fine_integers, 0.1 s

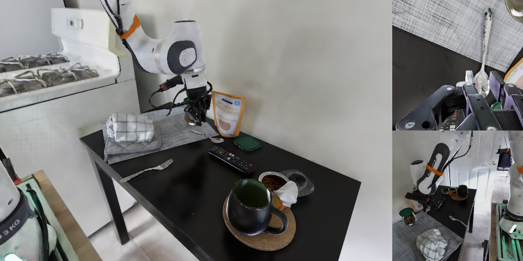R 603 42 90, 14 -8 -99, 99 9 13, 23. Camera 88 -417 480, 62 58 -53, 69 -72 1
60263,4172,8991,20149,21948,502,2280

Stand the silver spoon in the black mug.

62206,5084,7893,20000,21820,-85,2285
